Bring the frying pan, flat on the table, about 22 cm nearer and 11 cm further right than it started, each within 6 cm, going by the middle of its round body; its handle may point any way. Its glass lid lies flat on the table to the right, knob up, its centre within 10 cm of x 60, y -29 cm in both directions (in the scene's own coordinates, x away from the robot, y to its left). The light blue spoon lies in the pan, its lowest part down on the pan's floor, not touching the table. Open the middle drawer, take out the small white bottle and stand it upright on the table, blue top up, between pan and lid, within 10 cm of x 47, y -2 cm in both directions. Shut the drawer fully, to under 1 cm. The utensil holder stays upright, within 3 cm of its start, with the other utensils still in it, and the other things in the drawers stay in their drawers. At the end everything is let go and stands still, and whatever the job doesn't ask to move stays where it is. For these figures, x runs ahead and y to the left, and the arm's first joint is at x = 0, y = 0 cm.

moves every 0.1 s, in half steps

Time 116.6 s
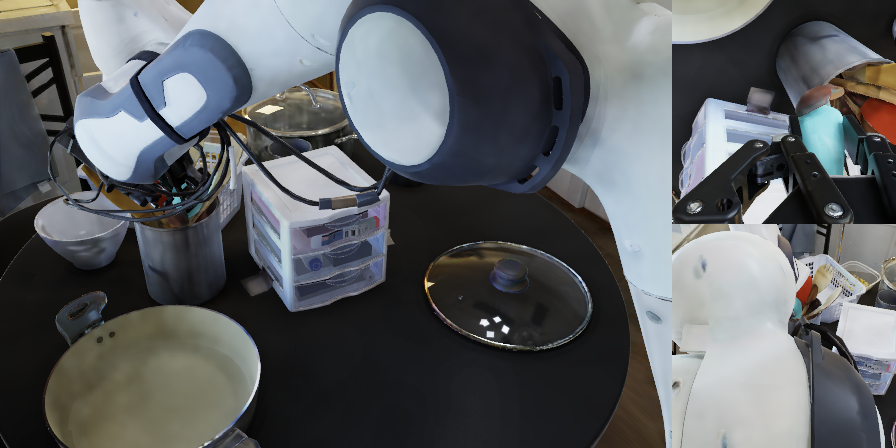C534 R444621445497593537424474559037e522528336

R504466471
R505440455
R508414443
R511386428
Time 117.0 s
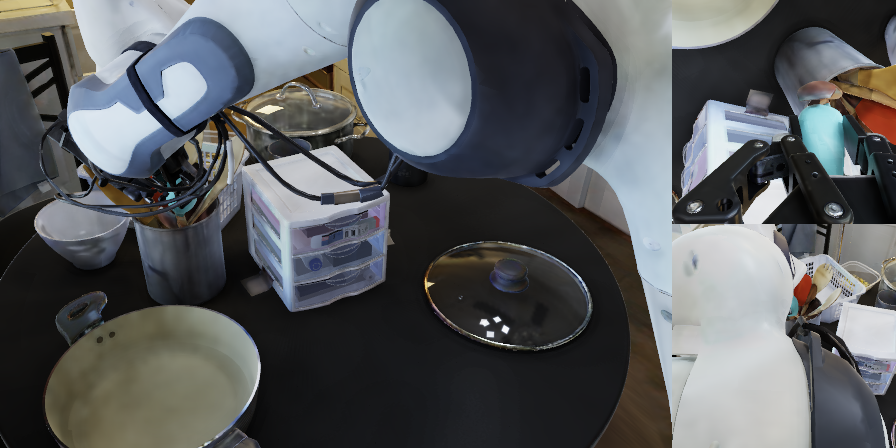C534 R442616442495593538423473558037e524525333

R515366412
R520358404498504496490
R524358399498504496490
R528360402498506496490
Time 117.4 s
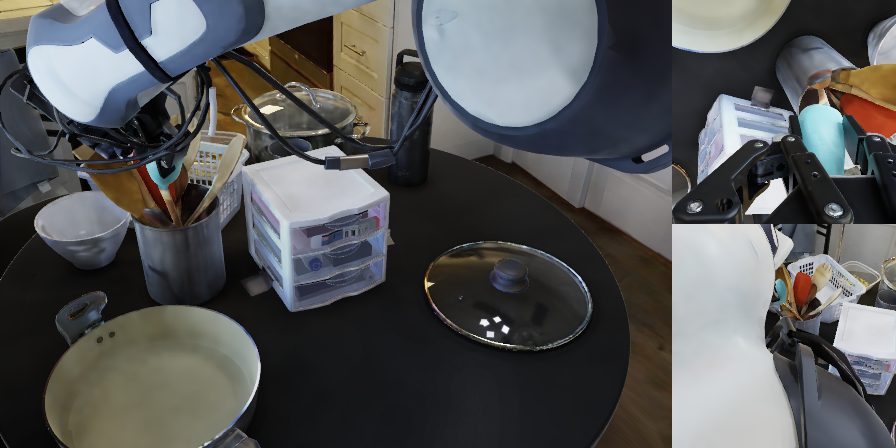C534 R441597430495593538422473557037e530517324

R529364404498506496490
R528366406498506496490
R527368409498508496490
R527370409498508496490
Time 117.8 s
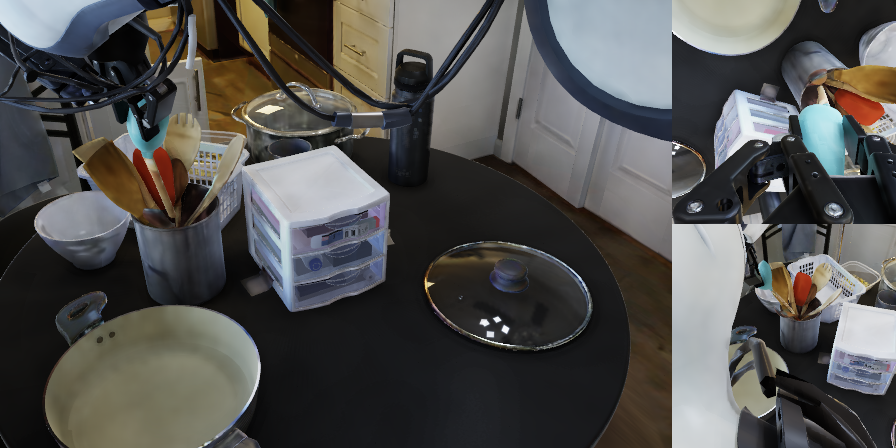C534 R442579417495593537422473557037e537511315

R526370412498508496490
R529386423499498503490
R535402436500490509490
R549464469501472520490
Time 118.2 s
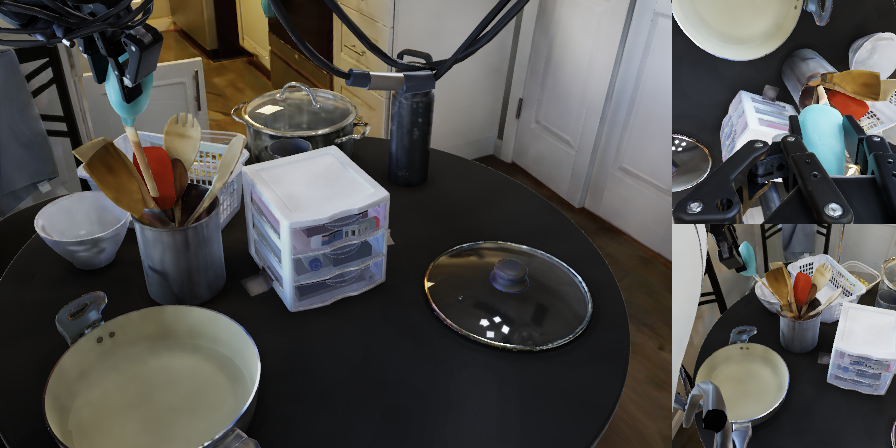C534 R443563406490593537421471553037e544508308

R565522497502458526490
R578568522505448533490
R587590533507444537490
R583590528507444537490
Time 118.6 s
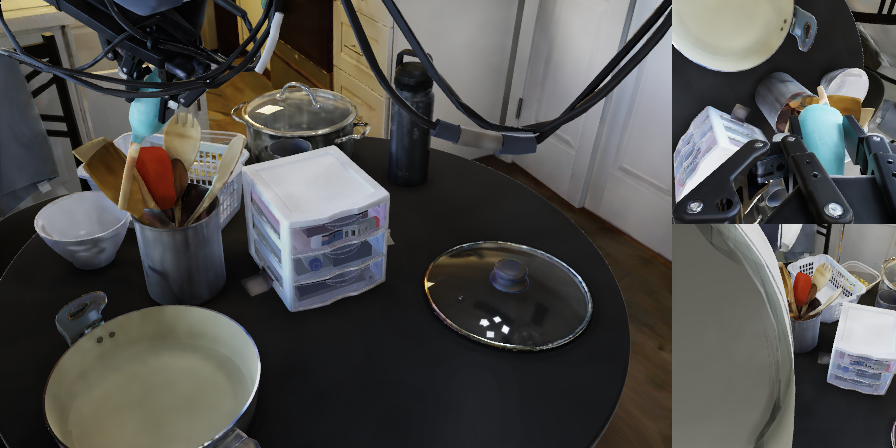C534 R451573410465588531416456531037e553506303

R564560513506458526490
R550548507505460524490
R526524498505468520490
R523530502505462524490
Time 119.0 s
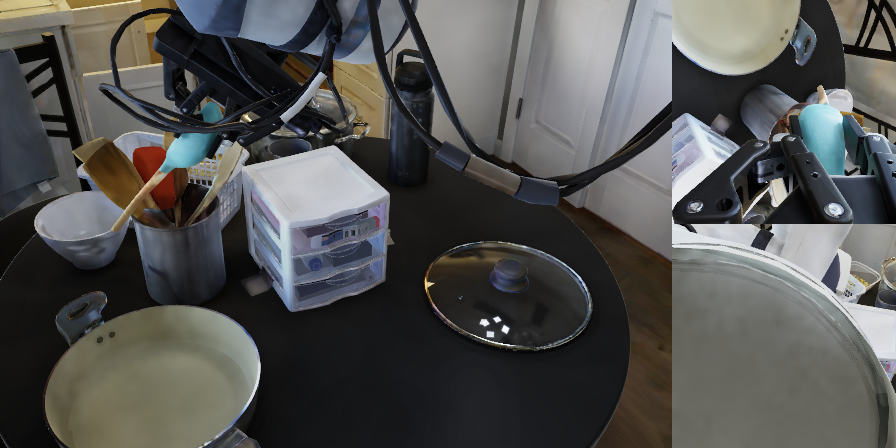C534 R459584414449583523418445514037e557505303

R520522504505468520490
R526534512505462524490
R518526514505468520490
R521544516504460522490
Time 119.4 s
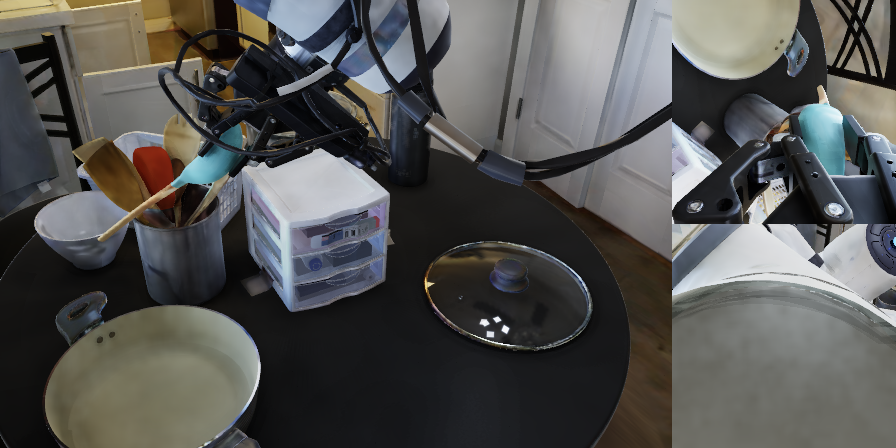C534 R464590415438576517423437502037e557506305

R511532513504466518490
R518550518503456525490
R522572514504448531490
R530596512506440535490
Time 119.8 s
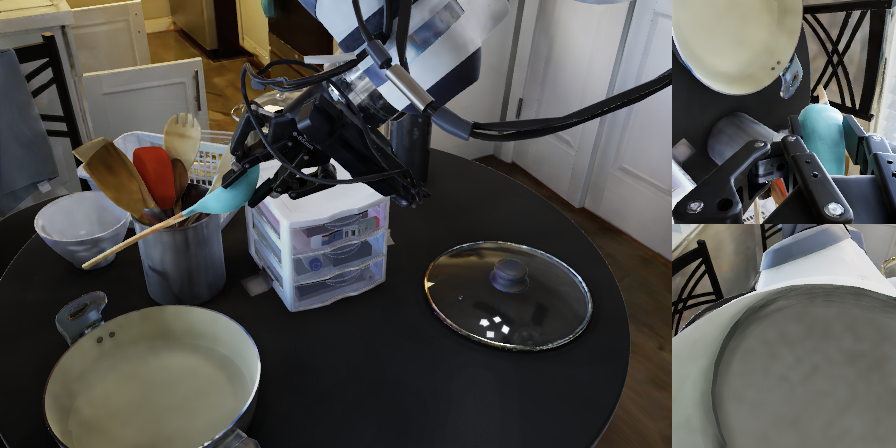C534 R469600414427568505432428488037e554507310

R536612505507444532490
R531622496508450530490
R520624477507458523490
R513622463505464520490
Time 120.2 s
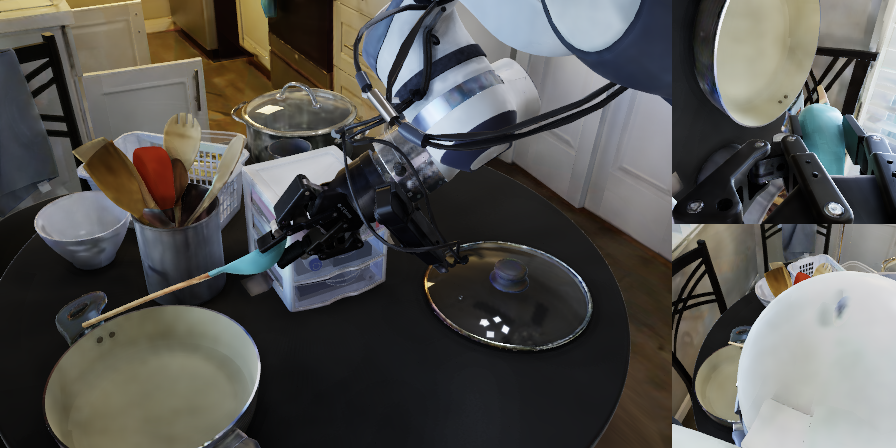C534 R478623410418555486450419470037e544513325

R509614455503470516490
R508606449503474516490
R504590462503480514490
R499574476501486511490
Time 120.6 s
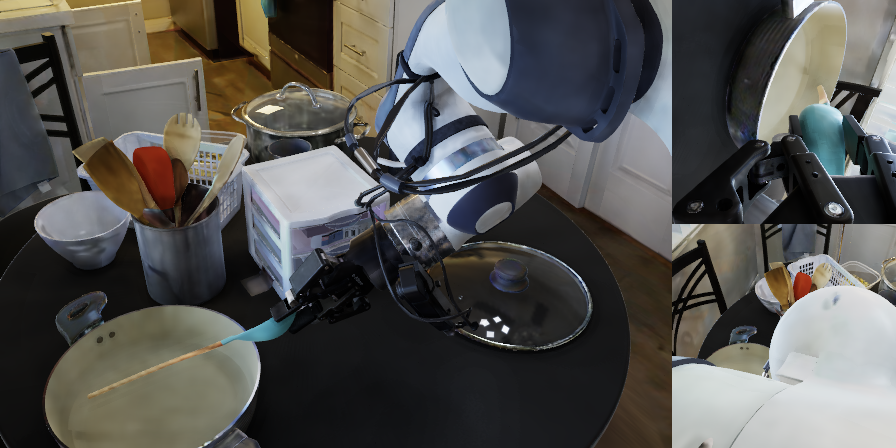C534 R481642402417551478458417464037e537520335

R493558495500490509490
R488548503501492506490
R485532510501492506490
R485522514501494506490
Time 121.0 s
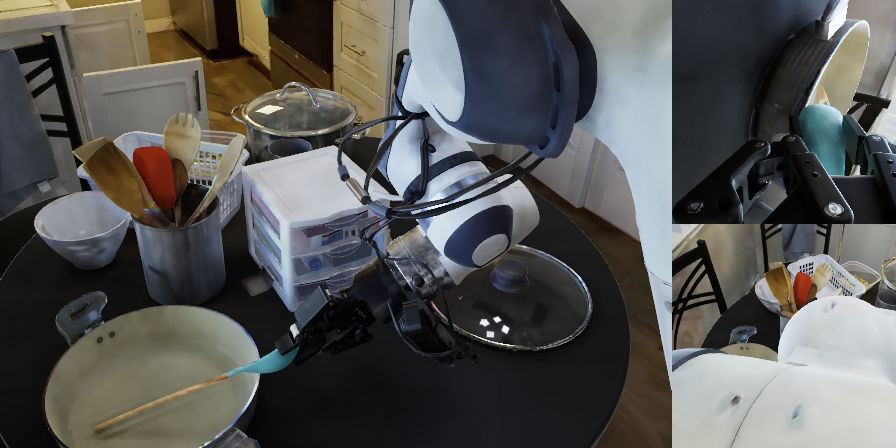C534 R481652400417551477459416463036e534525340

R486506516501494506490
R486496516500494504490
R487492515500496504490
R487492515
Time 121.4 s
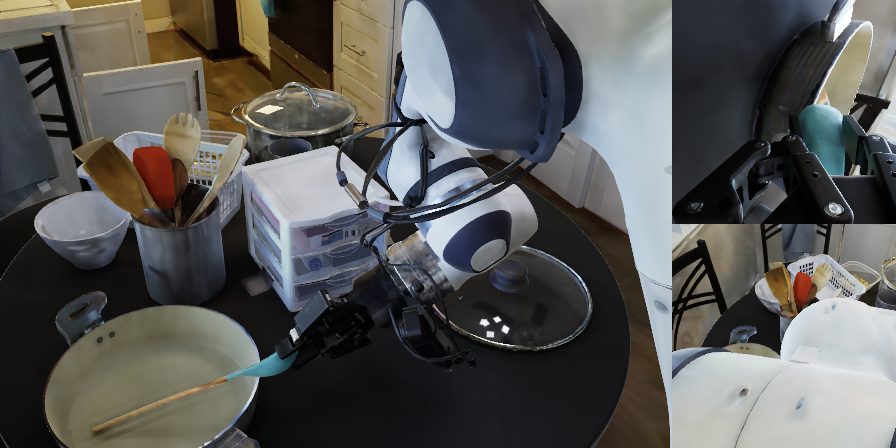C534 R481653400417550476460416463036e533526342

R487492515
R487492515
R488492512
R492492506
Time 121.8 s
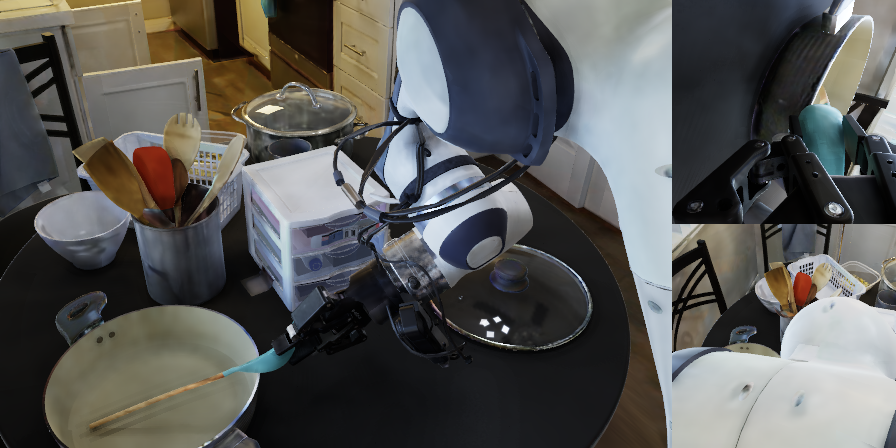C534 R480653402416549476461416462036e532527342

R496494502
R500494500
R501494497
R501496497
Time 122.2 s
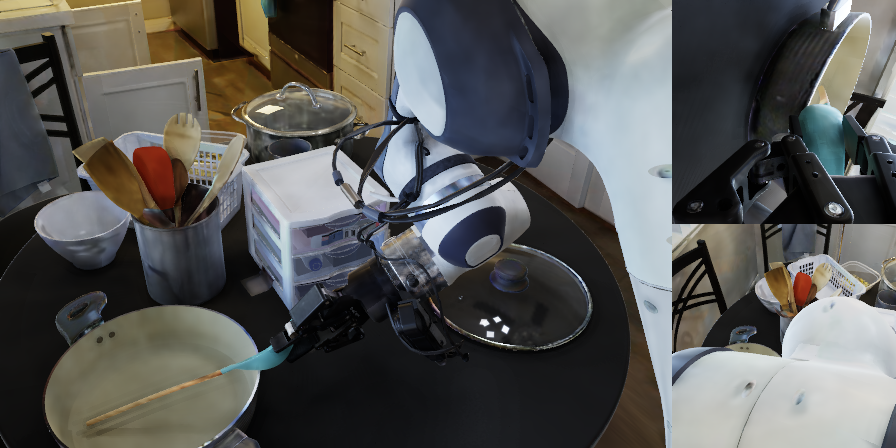C534 R479653403416548475463415462036e532527343

R501496497
R501496497
R501496497
R501496497
R501496497
R501496497
R501496497
R501496497
R501498497
R501498497
R501498497
R501498497
R503498496
R503498496
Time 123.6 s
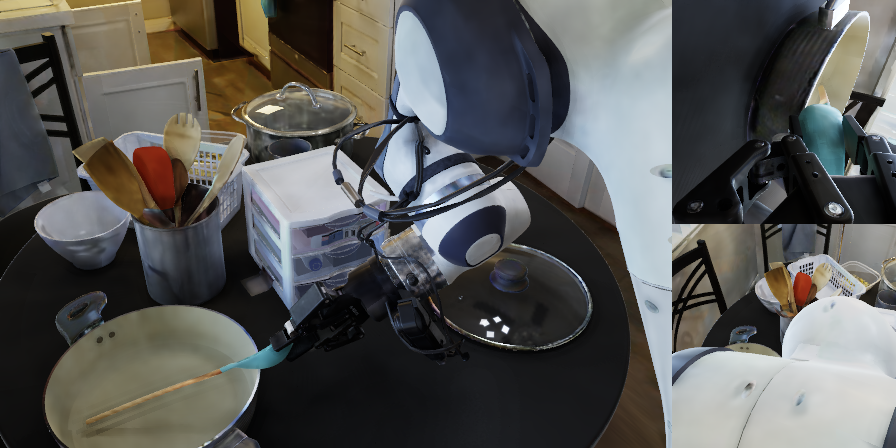C534 R479652403416548475462415462036e532527343

R503500496
R503500496
R503502496
hold
